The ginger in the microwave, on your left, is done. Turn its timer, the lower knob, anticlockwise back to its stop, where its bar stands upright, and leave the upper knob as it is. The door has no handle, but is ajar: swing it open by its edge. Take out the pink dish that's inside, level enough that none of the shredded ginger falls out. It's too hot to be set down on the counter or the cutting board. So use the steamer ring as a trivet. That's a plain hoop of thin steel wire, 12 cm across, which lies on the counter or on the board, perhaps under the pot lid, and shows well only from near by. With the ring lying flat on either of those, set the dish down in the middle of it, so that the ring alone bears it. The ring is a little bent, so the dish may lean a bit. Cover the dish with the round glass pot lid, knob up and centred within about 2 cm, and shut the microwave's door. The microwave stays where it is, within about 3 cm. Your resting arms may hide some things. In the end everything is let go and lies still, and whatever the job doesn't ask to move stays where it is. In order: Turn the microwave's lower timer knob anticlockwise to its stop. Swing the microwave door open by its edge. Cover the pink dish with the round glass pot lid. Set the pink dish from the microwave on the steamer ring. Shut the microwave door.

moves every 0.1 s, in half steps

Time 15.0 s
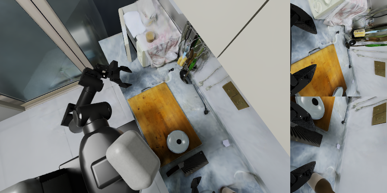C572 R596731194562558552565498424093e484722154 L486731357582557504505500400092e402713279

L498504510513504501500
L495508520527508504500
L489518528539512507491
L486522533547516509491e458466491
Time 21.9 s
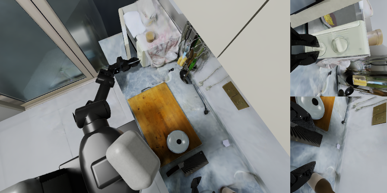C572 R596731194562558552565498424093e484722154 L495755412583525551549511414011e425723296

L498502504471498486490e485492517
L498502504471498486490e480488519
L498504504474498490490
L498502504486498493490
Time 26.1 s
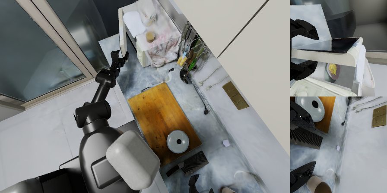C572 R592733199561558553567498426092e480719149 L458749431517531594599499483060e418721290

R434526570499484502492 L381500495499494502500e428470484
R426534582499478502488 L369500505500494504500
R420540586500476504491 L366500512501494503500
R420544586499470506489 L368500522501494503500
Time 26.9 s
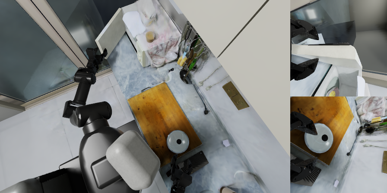C572 R565747230534561572591499458070e475711136 L414749438511531594599500488060e402712292

R451534548497470505495 L427500532499496502500
R476518527499484502500 L458500520
R490506511 L483500508
hold
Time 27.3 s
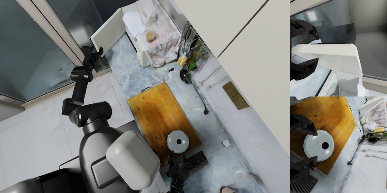C572 R560751234526562574595500467066e479711134 L406749442509532594600500490060e401710295

hold
hold
R504514520 L491496476
R510528536 L483494452499500497500
R515542553500500500492 L501494432490500480500
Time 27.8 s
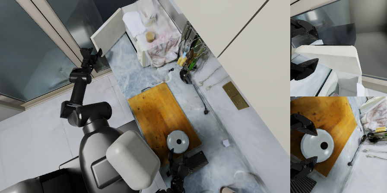C572 R562755238526562574594500467065e482714136 L406748436511533594599496490060e399710290

R518546566500500500492 L530490428481502465500
R513540561502498501492 L558480443479504455491
R512532550 L570482455477504450491
R512528535 L581484469476502449488e506504505
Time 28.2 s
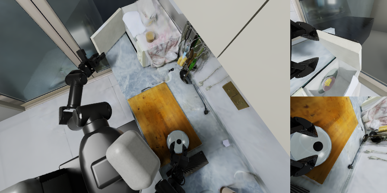C572 R565762249525562574595500468057e488718143 L419747424526542587592461491052e399711285

R511522529 L584486477473498450493e514510518
R506510516500502500480 L591488490469496452491
R501502507500502500480 L598488499467492453494
R498500504500500500472 L600492512466486455492
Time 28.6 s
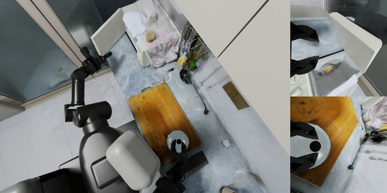C572 R566765251526562574594500467040e489720146 L437746421538551577573433509043e406714291

R499500502500500500481 L603496520463484456494
R499500502500500500489 L609496522461484457492
R499500502502500501490e508496493 L612496524460484459494
R499500502502500501490e509496491 L612498535465484466492
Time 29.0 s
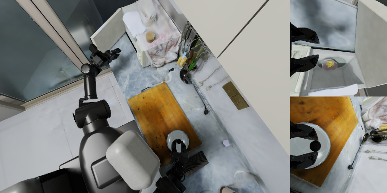C572 R566764252526562574594500467036e490720145 L457746425544561566549422539034e422719303

R500500500500498500490 L611500541470486475495
L601500548477490487495
L593500552485492495500
L574500550490494502500
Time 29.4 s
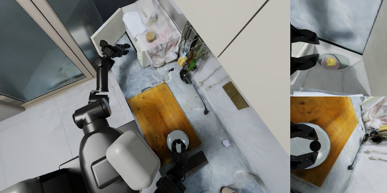C572 R566764252525562575595500468036e491719145 L475747435543567560539426554029e435718315

L565502541491498505500
L537500524
L516498508
hold
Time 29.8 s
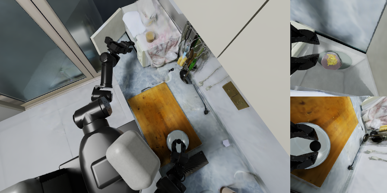C572 R566764252525562575595500468036e491719144 L482747439542569559540428556029e440715321

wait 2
R502476496 L510508520501494498500
R501452494 L521516541503490499500
R512436470 L536524559504488497500
R522436448499500497490 L542530571504486497500
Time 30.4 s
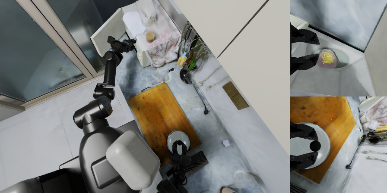C572 R566757248524562574595501468036e491718142 L486751449538567564535426558029e444712325

R531462420 L542538562501492498500
R529474414 L537542548
R530488404496502498490 L523536535
R530488404495502497490 L517530526
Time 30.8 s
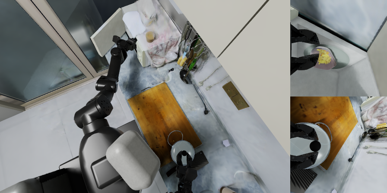C572 R571752231525563573595500468036e489713134 L492759458537567565533425558029e449704334

R531486406 L514522522
R529488405496502500490 L511520519
R530490404494502499490 L506510511500498500484
R531488406 L503504504500498500484
